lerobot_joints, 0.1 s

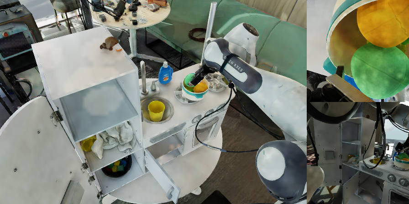R joints 76 -23 -107 -96 3 119 -60, 562 -366 104, 44 21 -87, -40 92 2, 88. Camera 84 221 780, 53 -40 -75, -60 -80 0
{"j1.pos": 76.1, "j2.pos": -22.8, "j3.pos": -106.5, "j4.pos": -96.2, "j5.pos": 3.1, "j6.pos": 119.0, "j7.pos": -60.0, "grip.pos": 100}

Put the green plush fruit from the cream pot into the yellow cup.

{"j1.pos": 76.3, "j2.pos": -23.1, "j3.pos": -106.7, "j4.pos": -97.5, "j5.pos": 3.0, "j6.pos": 121.8, "j7.pos": -60.1, "grip.pos": 100}
